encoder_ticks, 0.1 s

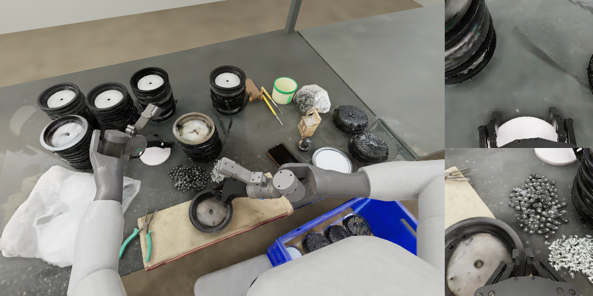R joints 65 51 -92 -118 74 26 -13, 395 26 35, 42 68 -60, 85 -53 0, 9. L joints -59 23 40 -50 -12 43 -48, 668 156 15, 48 -48 -74, -71 -71 0, 72. Camera 129 86 714, 52 -17 -84, -31 -95 0
2791,2633,1007,700,2893,2341,1899,9,1381,2315,2499,1474,1909,2541,1499,72

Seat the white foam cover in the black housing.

2797,2632,1011,696,2900,2352,1894,30,1414,2354,2486,1414,1899,2554,1497,72
